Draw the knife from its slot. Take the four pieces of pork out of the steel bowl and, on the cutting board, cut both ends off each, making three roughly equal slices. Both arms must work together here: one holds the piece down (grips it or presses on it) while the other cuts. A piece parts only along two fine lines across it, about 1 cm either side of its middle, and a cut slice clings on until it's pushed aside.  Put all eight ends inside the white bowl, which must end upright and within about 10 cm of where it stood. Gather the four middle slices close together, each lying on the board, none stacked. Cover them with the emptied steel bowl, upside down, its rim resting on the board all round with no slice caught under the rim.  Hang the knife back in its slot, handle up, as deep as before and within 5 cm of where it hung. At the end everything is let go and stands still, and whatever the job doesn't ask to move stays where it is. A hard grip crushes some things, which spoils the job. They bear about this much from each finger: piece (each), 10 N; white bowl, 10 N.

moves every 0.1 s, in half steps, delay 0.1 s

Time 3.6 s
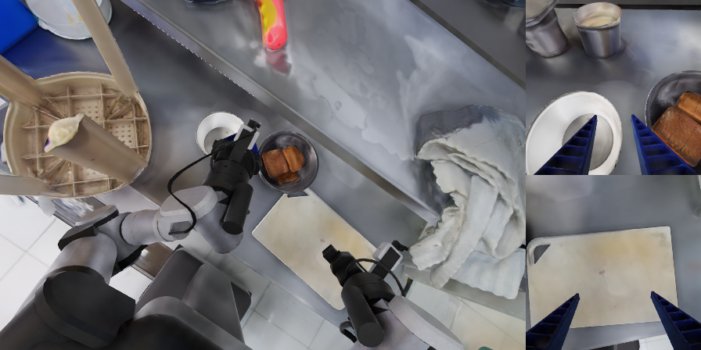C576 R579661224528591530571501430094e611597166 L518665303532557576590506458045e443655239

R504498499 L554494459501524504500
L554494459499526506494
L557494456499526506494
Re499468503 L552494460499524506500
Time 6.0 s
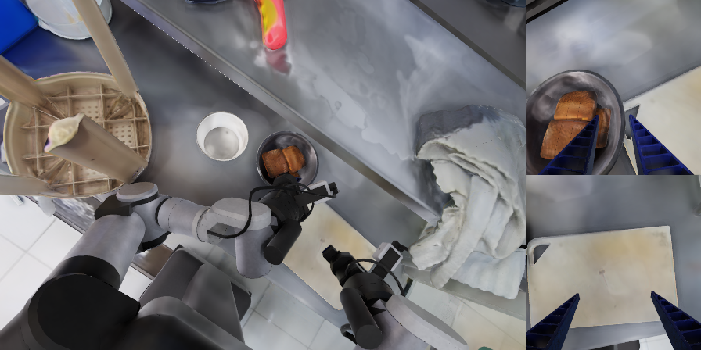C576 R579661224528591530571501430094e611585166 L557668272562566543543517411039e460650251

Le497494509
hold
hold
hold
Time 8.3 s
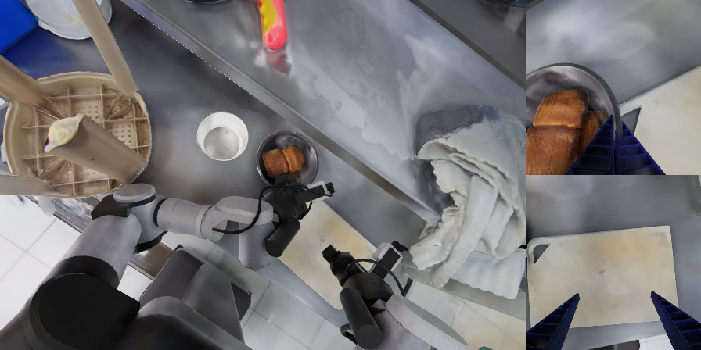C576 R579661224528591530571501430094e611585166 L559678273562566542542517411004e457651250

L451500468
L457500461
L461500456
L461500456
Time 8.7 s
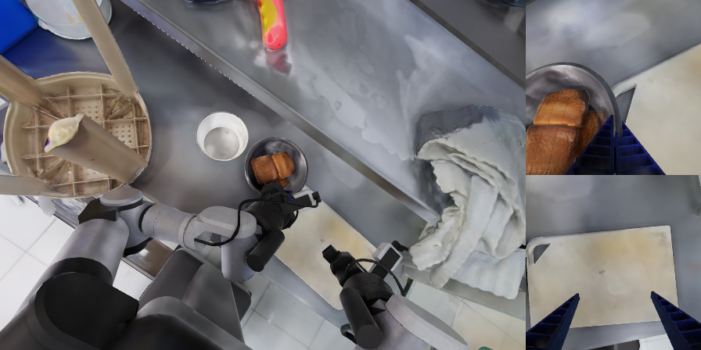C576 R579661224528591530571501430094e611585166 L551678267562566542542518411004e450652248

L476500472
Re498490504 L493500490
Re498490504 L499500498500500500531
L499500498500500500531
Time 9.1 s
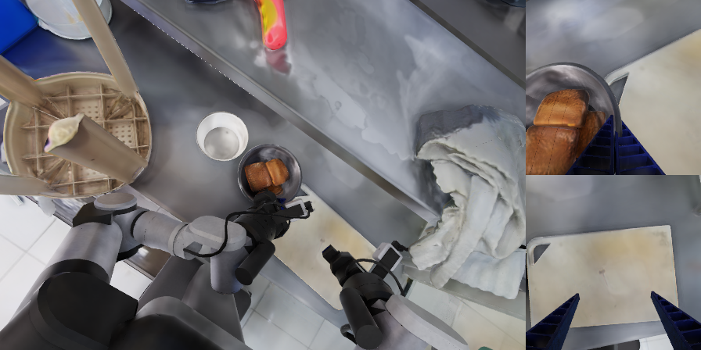C576 R579661224528591530571501430094e611584166 L547678263562566542542517411008e447653246

L499500498500500500522
L499500498500500500505
hold
hold
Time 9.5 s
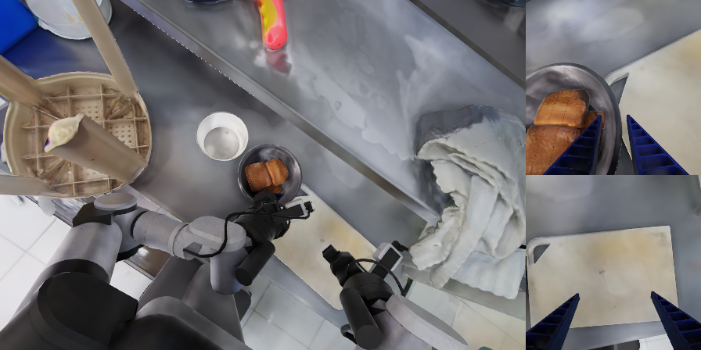C576 R579661224528591530571501430094e611584166 L547678262562566542542518411033e446653246

hold
L503478501504502492500
L504456502508502483500
L507446503508504480500
L506446501509504482500
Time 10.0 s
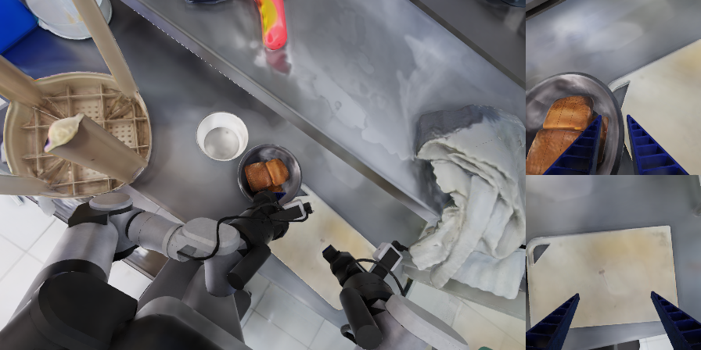C576 R579661224528591530571501430094e611583167 L548672263567559544542518411033e443652246

R481494522498504501500 L481462522506494484507
R463488545498510504500 L456484539502486484507
R454484560499510506500 L446492549501482487500
R456484559501510504500 L444494545501480487507e437494468
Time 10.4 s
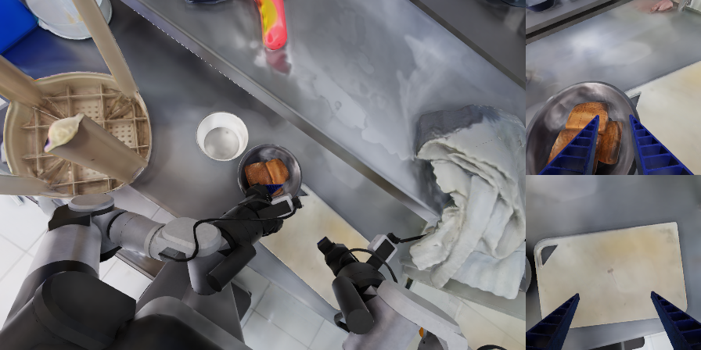C576 R575660229528592527568501427094e609584176 L542666268571550550549515414039e434651244

R454486557501512502500 L444494545502480489507e439492464
R452486554501512502500 L443498544500482490500
R449490554501510502500e453482570 L444496545502482489507
R448492552501512502500e449478568 L441496545503480491507
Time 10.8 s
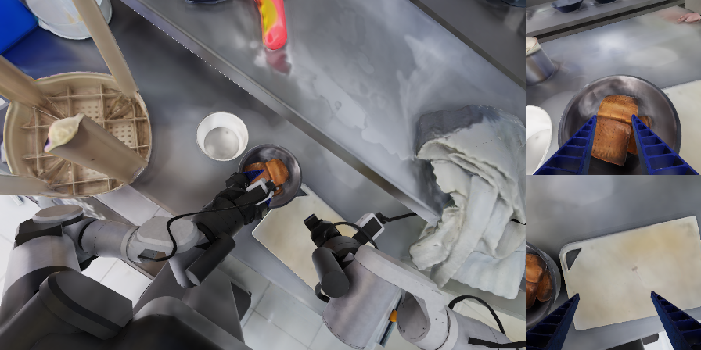C576 R565657241528593525561503421094e601585191 L531664278568543560562511422047e422649238

R450494551502512499500 L440498543502482492500
R449498549502512499500 L442498542503482491507
R446502549503512501500 L440498543503480491506e459484458
R448502548503512501500e442484549 L439500539502480492500
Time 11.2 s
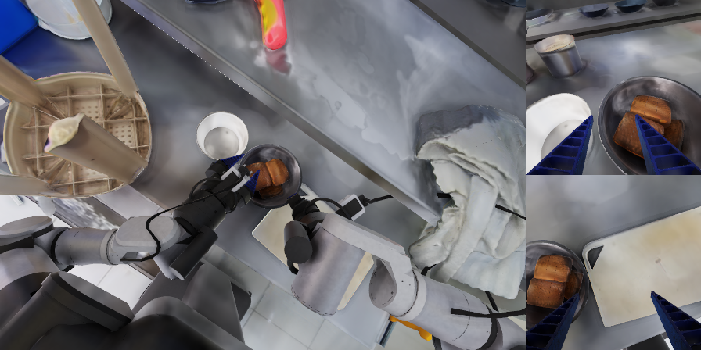C576 R554657251529593523554504416094e591583204 L519663287561537570573508432056e413645232

R449504549504512499500e440482543 L436500541503480491500
R449504549507512500500 L436500538504482492500
R446508549506510501500 L434502538503482493500
R446512549507510503500 L434500535504480492500
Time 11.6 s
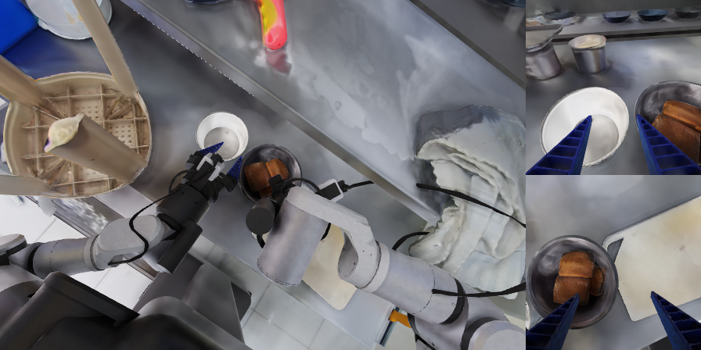C576 R543658260531592524546507412094e579581212 L506663295553531579582503443058e406641224

R448516548507512503500 L433502533504480492500e486490447
R454516543505512504500 L439504527503482493500
R471510529504508502500e464494515 L457502519502488496500
R479512522504506502500e472494509 L484502508
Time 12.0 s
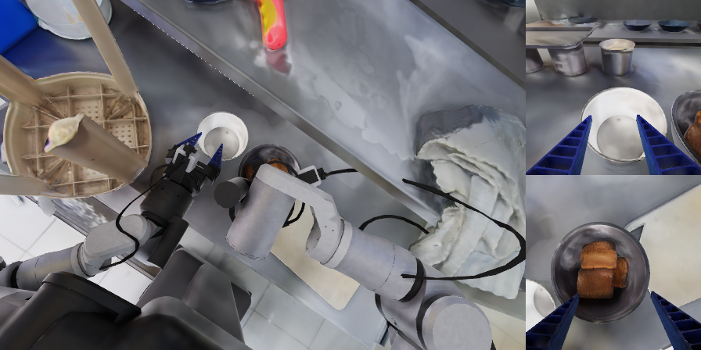C576 R533661269530592525539512409094e568584218 L494662301544526586589500454058e403639215

R479516522504504502500
R476518518502504503500
R481514515
R485512513501504502500
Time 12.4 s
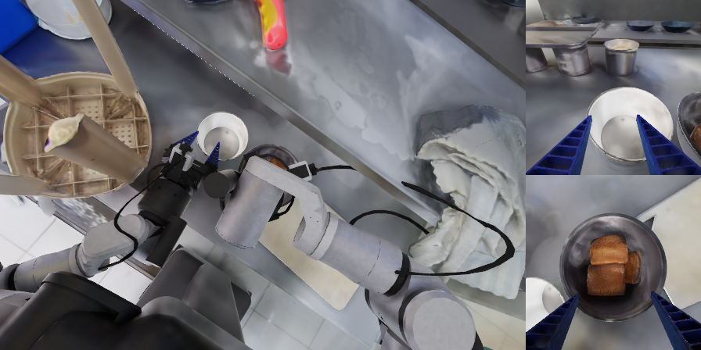C576 R528663273529592526535515408094e563584220 L493663302543526586589500455058e403639214

R488510511
R491508508
R490508507501502502500
R490508507
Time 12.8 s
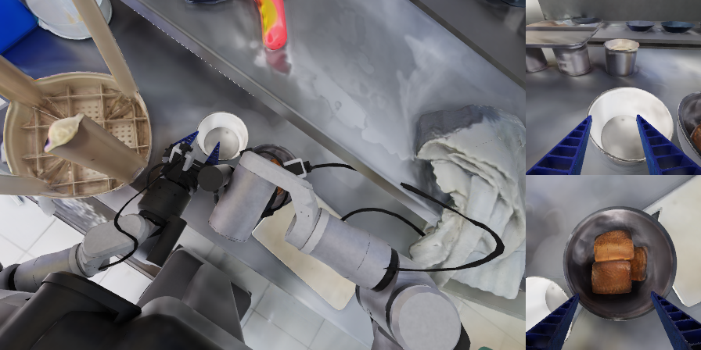C576 R526665275529592526533516407094e560585221 L493663302543526586589500455058e403639214

R490508507
R492508506501502502500
R495504503
R498504501e496492501
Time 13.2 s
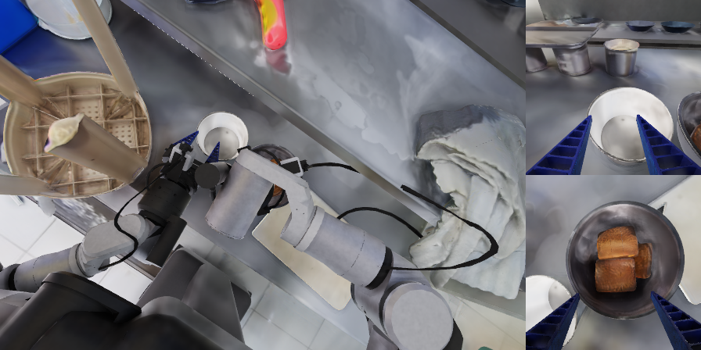C576 R525666277529592526532517407094e559586221 L493663302543526586589500455058e403639214

Re496490501
hold
hold
hold
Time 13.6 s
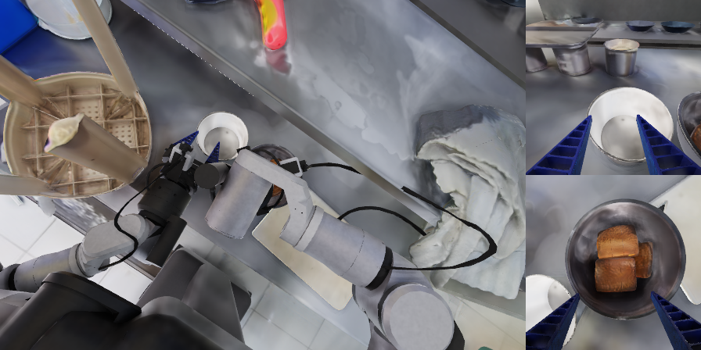C576 R524666277528592526532517407094e559586221 L493663302543526586589500455058e403639214

R503524505496504508500
R508550509493508514500
R510562508492510517500
R509560506492508517500
R506554506491508516500
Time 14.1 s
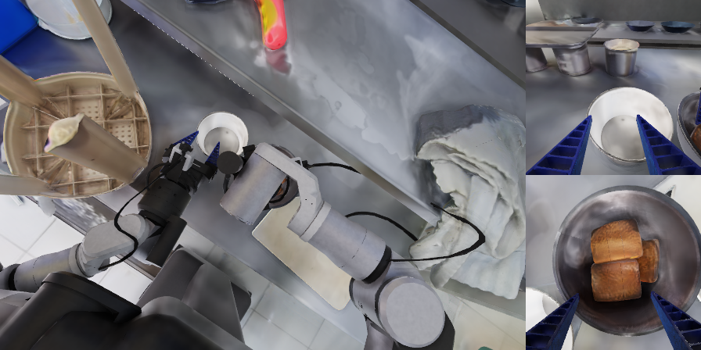C576 R526675279520595522526516405094e561591221 L493663302543526586589500455058e403639214

R503550505491508516500
R497532499494506509495
R494514494494502502495
R491506494497498499495
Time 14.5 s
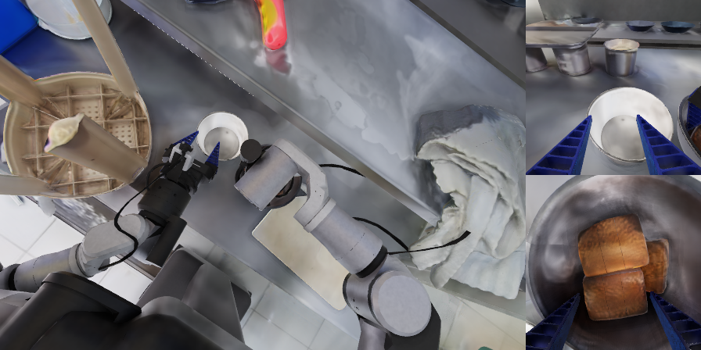C576 R527683280514598516520513403091e561597220 L493663302543526586589500455058e403639214

R495502496500500500495
R496502498500500500495
R497502499500500500495
R500502500500500500495
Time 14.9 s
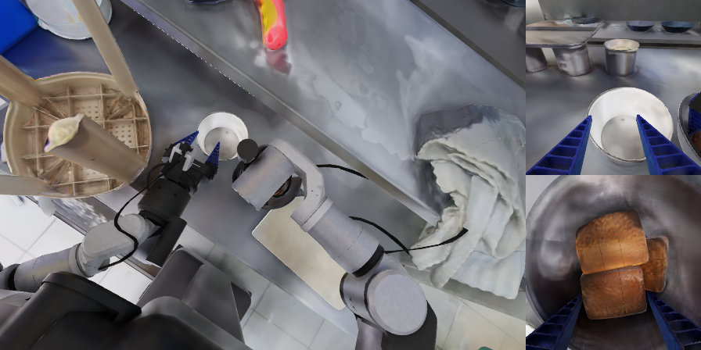C576 R526683279514598516520513403084e560597220 L493663302543526586589500455058e403639214

R497500499500498500495
R499500498500498500495
R499500498500500500495
R500500500500500500495
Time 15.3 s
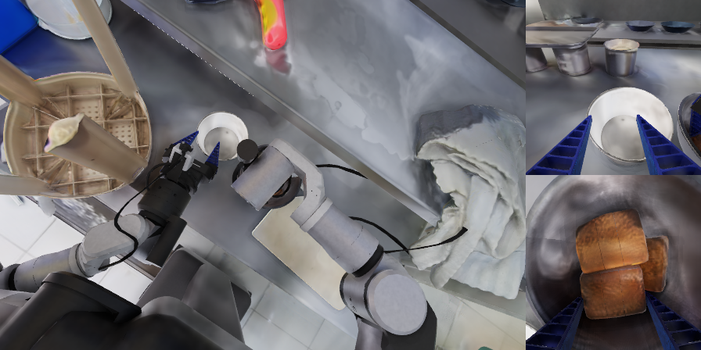C576 R526683279514598516520513403077e560597220 L493663302543526586589500455058e403639214

R501500502500500500495
R500500500500500500495
R500500500500500500495
R500500500500500500495
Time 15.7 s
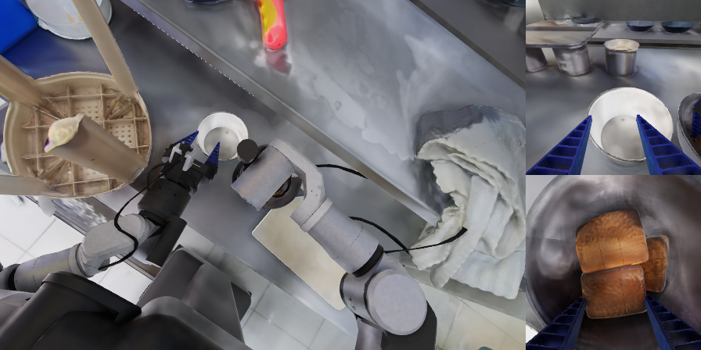C576 R526683279514598516520513403072e560597220 L493663302543526586589500455058e403639214

R500500500500500500495
R500500500500500500495
R500500500500500500495
R500500500500500500508
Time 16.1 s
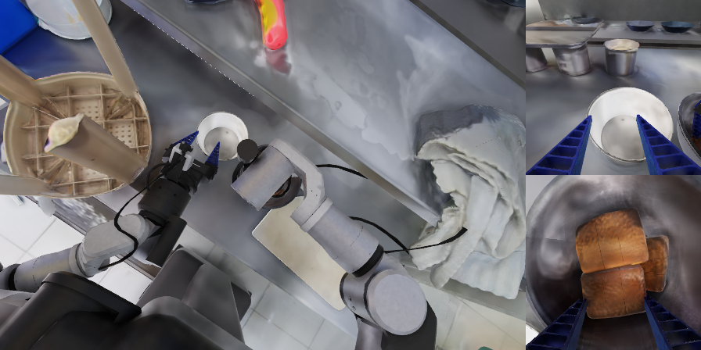C576 R526683279514598516520513403070e560596220 L493663302543526586589500455058e403639214

R501470497506496491500
R502442496510490483500
R503416491514486478500
R503406483516486474500
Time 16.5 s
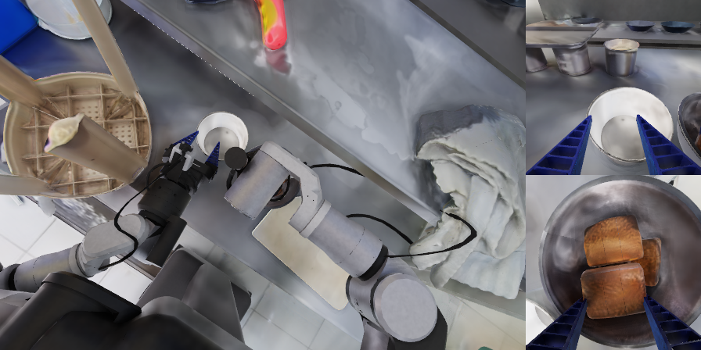C576 R526676278521596521525515404069e560592221 L493663302543526586589500455058e403639214

R498440489510490483500
R494480499504496495500
hold
hold
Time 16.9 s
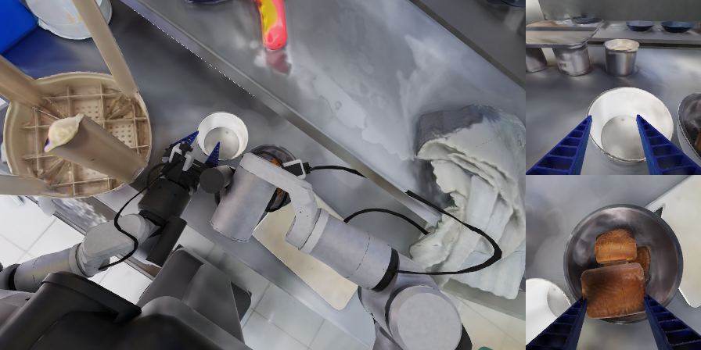C576 R526666276528592527532518407069e562584220 L493663302543526586589500455058e403639214

hold
R517494482496484498500
R531488460491468497500
R538488445489464498500
R534492440489464498500
R533498439492464498500
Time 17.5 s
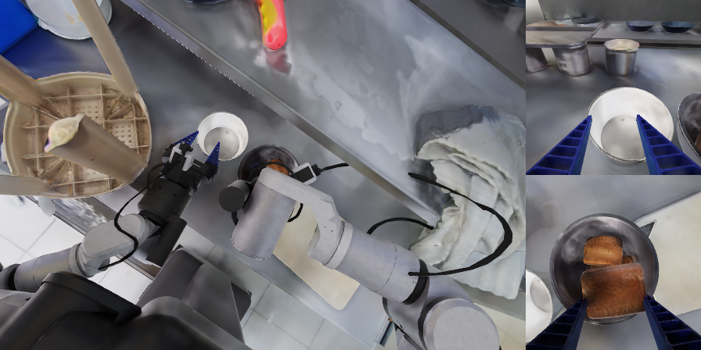C576 R533664268525593527551511415069e571582217 L493663302543526586589500455058e403639214

R532504437492464498500
R521504459494478499500
R522508458496480498500e541514475
R529512447494472499500e553516464
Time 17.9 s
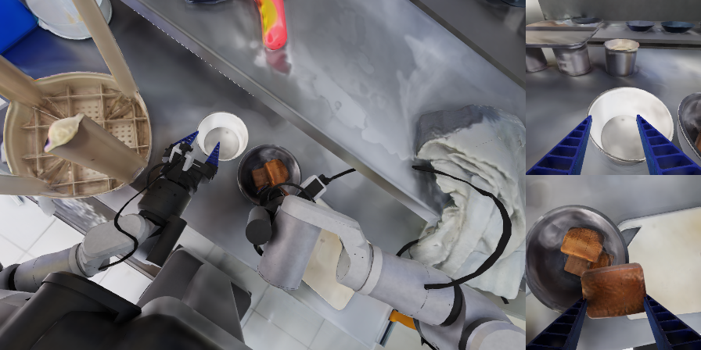C576 R539664258521594528568507427069e582580210 L493663302543526586589500455058e403639214

R523512453496478501500
R521516457497478499500
R526524446496470498500
R526524449494476499500
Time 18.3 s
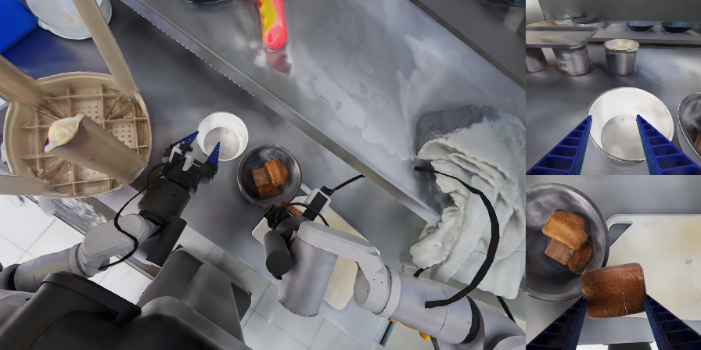C576 R544667248517594529580504441070e590582204 L493663302543526586589500455058e403639214

R522528451496478501500
R527534448497474499500
R526534449496476498500
R519542456496480498500e526532468
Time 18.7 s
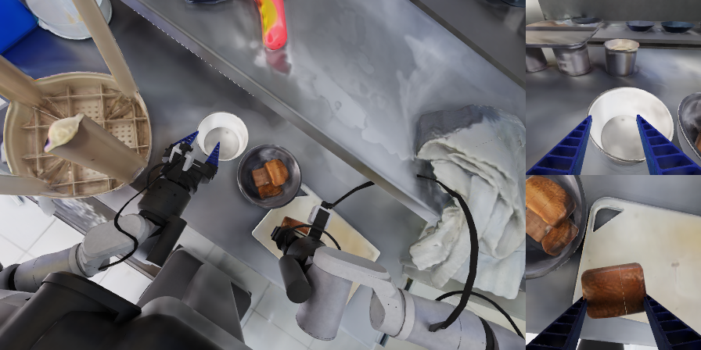C576 R550673239512595530590502456070e598584196 L493663302543526586589500455058e403639214

R516554460497480499500e525542466
R512544465496486501500
R505540482
R501546497
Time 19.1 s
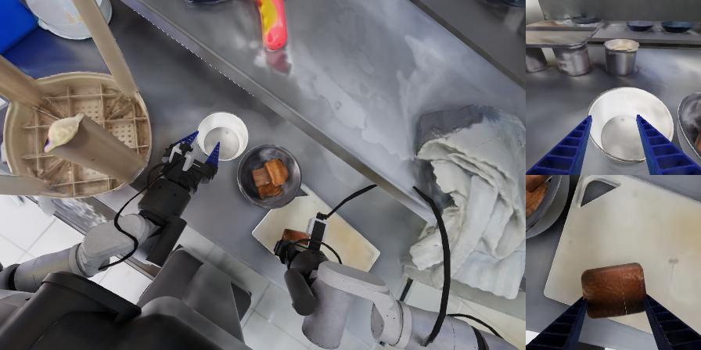C576 R553682232510595530594501467070e602590190 L493663302543526586589500455058e403639214

R499534496497500499517
R499512496498502501517
R499502498500500500511
hold
